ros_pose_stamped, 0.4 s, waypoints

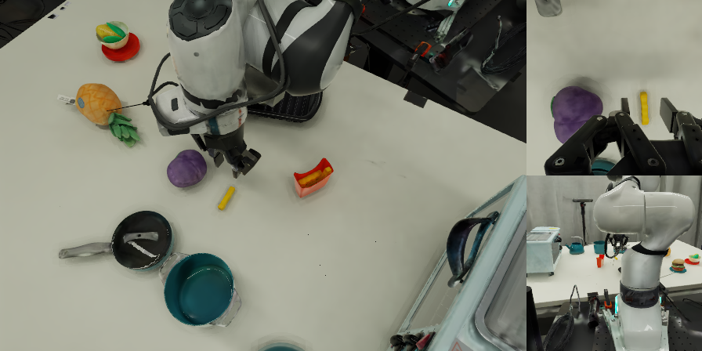R 728 51 78, 1 -1 -100, -25 97 -1, 39. Camera 890 335 665, -30 -34 -89, -74 68 -1
pose: {position: {x: 0.7282, y: 0.0513, z: 0.0776}, orientation: {x: -0.125, y: 0.992, z: -0.006, w: 0.003}}
gripper: {position: 0.0388}

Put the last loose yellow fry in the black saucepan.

pose: {position: {x: 0.7577, y: 0.0732, z: 0.0593}, orientation: {x: -0.173, y: 0.985, z: 0.002, w: -0.001}}
gripper: {position: 0.0384}
